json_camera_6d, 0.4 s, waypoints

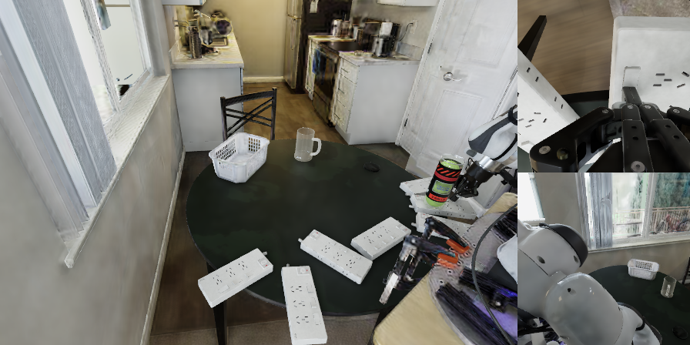R 783 102 1119, -30 76 57, -19 54 -82, 0. Camera 738, 1 -83 -55
{"arm": {"position": [0.783, 0.102, 1.119], "rotation": [0.936, 0.351, 0.019, -0.187, 0.543, -0.819], "gripper": 0.000}}

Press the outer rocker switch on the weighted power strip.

{"arm": {"position": [0.783, 0.104, 1.121], "rotation": [0.936, 0.352, 0.019, -0.188, 0.543, -0.818], "gripper": 0.000}}
